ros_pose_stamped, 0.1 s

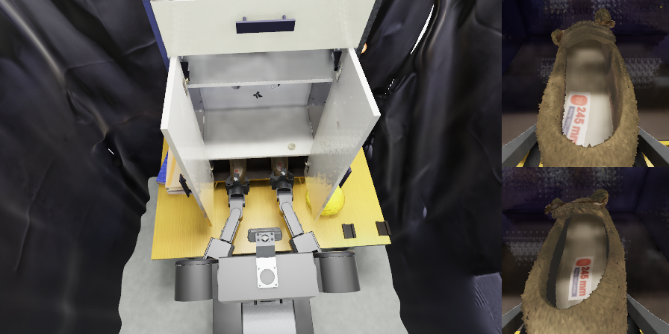R 538 -126 197, 94 -2 -33, -2 -100 -1, 69. L 527 89 187, 94 -4 -33, -4 -100 -1, 68. Camera -107 35 1449, 48 -1 -88, -5 -100 -2
right_pose: {position: {x: 0.5379, y: -0.1258, z: 0.1975}, orientation: {x: 0.816, y: -0.009, z: 0.578, w: 0.003}}
right_gripper: {position: 0.0688}
left_pose: {position: {x: 0.5272, y: 0.0889, z: 0.1867}, orientation: {x: 0.815, y: -0.019, z: 0.579, w: 0.010}}
left_gripper: {position: 0.0685}

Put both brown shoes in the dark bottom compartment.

right_pose: {position: {x: 0.5771, y: -0.1251, z: 0.1809}, orientation: {x: 0.826, y: -0.006, z: 0.563, w: 0.007}}
right_gripper: {position: 0.0289}
left_pose: {position: {x: 0.5766, y: 0.0884, z: 0.1789}, orientation: {x: 0.821, y: -0.017, z: 0.571, w: 0.007}}
left_gripper: {position: 0.0293}
